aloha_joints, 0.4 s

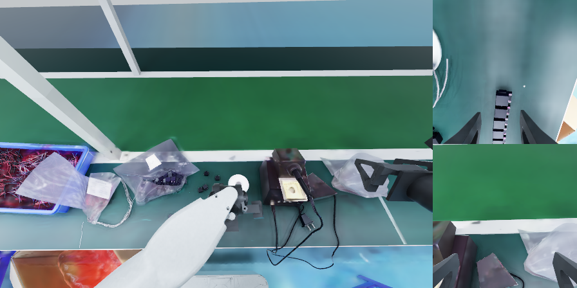R joints 29 -44 -5 126 -55 -32 -27, 470 -360 257, 83 -1 -56, -2 -100 -1, 89. L joints 9 18 -47 -97 -73 48 91, 391 0 48, 1 1 -100, -100 -3 -1, 36. Camera 305 23 605, 54 0 -84, -1 -100 0
[0.162, 0.308, -0.819, -1.700, -1.281, 0.838, 1.593, 0.40, 0.504, -0.760, -0.084, 2.195, -0.959, -0.567, -0.466, 0.99]

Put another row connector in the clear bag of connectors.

[0.157, 0.302, -0.821, -1.690, -1.273, 0.820, 1.585, 0.43, 0.502, -0.757, -0.076, 2.199, -0.952, -0.567, -0.478, 1.00]
